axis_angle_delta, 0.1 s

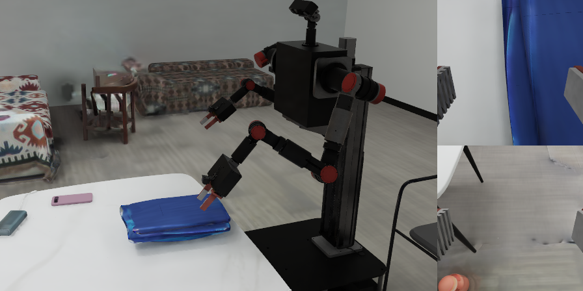R 318 -411 172, 80 -2 -61, -2 -100 1, 70. L 587 373 167, 61 -11 -79, -15 -99 1, 64. Camera 1029 1741 888, -32 -88 -34, -94 34 0

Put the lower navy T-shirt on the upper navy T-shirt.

right rotation: 0.11 -0.97 -0.20 0.1
left position: -2.2 2.0 0.9; rotation: 0.41 0.15 0.90 0.2; gripper: 7.0
